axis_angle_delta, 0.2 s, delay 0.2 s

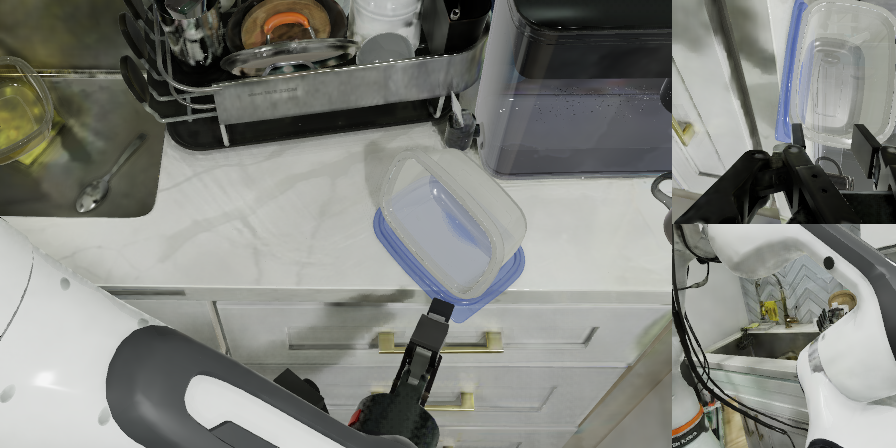R 540 -313 54, 92 27 -30, 29 7 95, 41. Camera 241 -430 782, 39 31 -87, 63 -78 0

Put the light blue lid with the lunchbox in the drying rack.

position: 0.0 -1.4 -1.7; rotation: 0.00 -0.15 0.99 5.9; gripper: 4.0
